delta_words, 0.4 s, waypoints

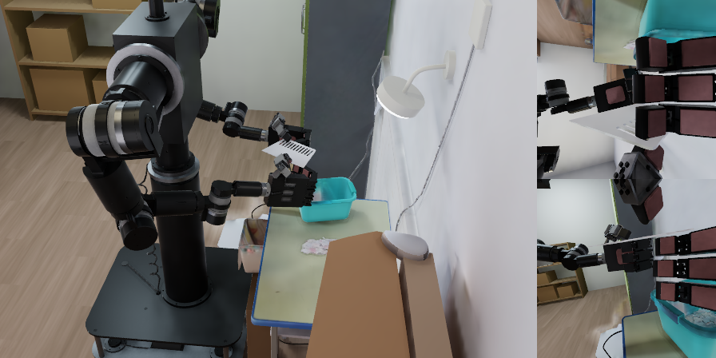R 83 1092 1685, 54 -54 64, 38 84 38, 45, tips -22 93 160, -30 136 163, -35 158 140, -32 179 115. L 89 1090 1811, 39 -78 -50, -59 -62 51, 0, tips -16 -101 155, -23 -89 113, -28 -107 89, -27 -125 64. Camera 1334, 0 56 83, 100 0 0

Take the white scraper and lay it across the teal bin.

R left 3 near 24 tipaway 0 close 1t501500500i500500500 L right 0 tipaway 0t500500500i500499500
